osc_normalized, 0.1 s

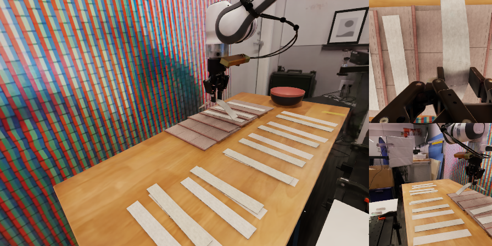R 677 100 147, 1 2 -100, 0 100 2, 33. Camera 187 673 396, 71 -56 -43, -65 -76 -9

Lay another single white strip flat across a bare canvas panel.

[0.030, -0.018, -0.075, 0.000, 0.000, 0.000, 1.00]
